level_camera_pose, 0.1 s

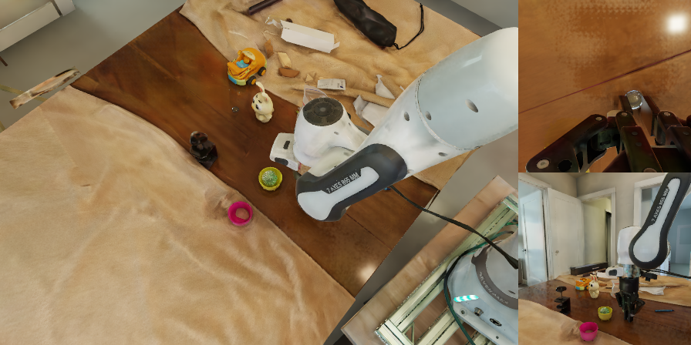R 98 883 391, 0 100 -1, 44 -1 -90, 18. Camera 896, -2 89 46, 100 2 0
R525721348500600499544499410018

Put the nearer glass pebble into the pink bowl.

R525720347500600499543499410000
